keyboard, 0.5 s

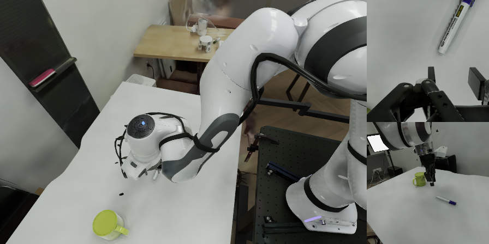R -122 712 317, -5 99 10, 98 3 17, 41. Camera 830, 0 78 62, 100 0 0

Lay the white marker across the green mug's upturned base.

> d8 f3 w38 k3 e12 x1
